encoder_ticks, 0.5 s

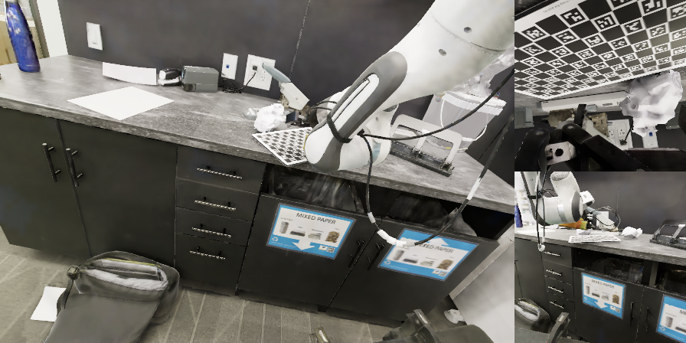R joints 10 31 -9 -124 -6 211 15, 739 41 86, 82 4 -58, 2 99 10, 88. Camera 35 370 368, 81 -25 -53, -18 -97 19
2162,2402,1947,637,1984,4445,2216,88

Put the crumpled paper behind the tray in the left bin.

2161,2437,1973,773,1939,4307,2192,88
